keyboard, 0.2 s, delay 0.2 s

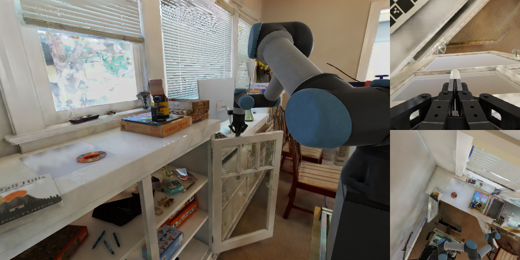R 261 388 1154, -2 100 7, 98 0 22, 2. Camera 270, -1 28 96, 100 4 0

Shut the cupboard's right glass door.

> a1 s11 q1
